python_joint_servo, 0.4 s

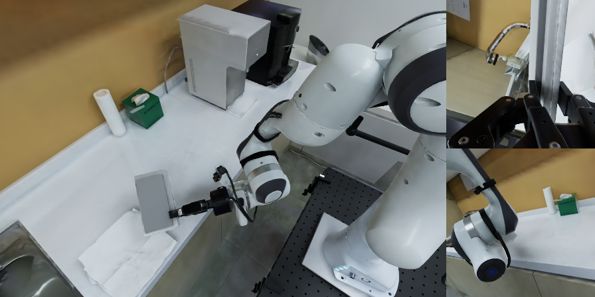R joints -12 12 24 -155 138 106 73, 481 269 127, 62 78 -4, 27 -26 -93, 24. Camera 219 390 738, 37 -51 -78, -81 -58 0
arm.servo_j([-0.210, 0.216, 0.418, -2.698, 2.415, 1.855, 1.272])
arm.gripper.move(0.024)

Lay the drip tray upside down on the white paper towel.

arm.servo_j([-0.138, 0.343, 0.518, -2.663, 2.575, 1.812, 1.368])
arm.gripper.move(0.000)
